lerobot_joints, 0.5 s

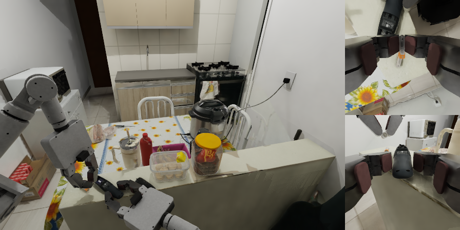R joints 122 -92 12 68 -62 -12 -85, 533 262 20, 54 82 -17, 83 -55 -4, 40. L joints -146 -75 122 -91 -57 125 54, 534 354 60, -4 -15 -99, -97 24 0, 17. Torso joints 348. Base. Camera 52 0 666, 88 0 -48, 0 -100 0
{"right_j1.pos": 121.7, "right_j2.pos": -92.1, "right_j3.pos": 12.5, "right_j4.pos": 67.9, "right_j5.pos": -61.8, "right_j6.pos": -11.9, "right_j7.pos": -84.8, "right_grip.pos": 39, "left_j1.pos": -145.7, "left_j2.pos": -74.8, "left_j3.pos": 122.4, "left_j4.pos": -91.4, "left_j5.pos": -56.8, "left_j6.pos": 124.9, "left_j7.pos": 54.1, "left_grip.pos": 16, "t1.pos": 348.3, "forward.pos": 0.0, "left.pos": 0.0, "turn_left.pos": 0.0}

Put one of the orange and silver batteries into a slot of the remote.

{"right_j1.pos": 121.7, "right_j2.pos": -92.1, "right_j3.pos": 12.5, "right_j4.pos": 67.9, "right_j5.pos": -61.8, "right_j6.pos": -11.9, "right_j7.pos": -84.8, "right_grip.pos": 39, "left_j1.pos": -154.1, "left_j2.pos": -79.5, "left_j3.pos": 124.6, "left_j4.pos": -67.1, "left_j5.pos": -59.8, "left_j6.pos": 117.8, "left_j7.pos": 83.0, "left_grip.pos": 16, "t1.pos": 348.3, "forward.pos": 0.0, "left.pos": 0.0, "turn_left.pos": -0.1}
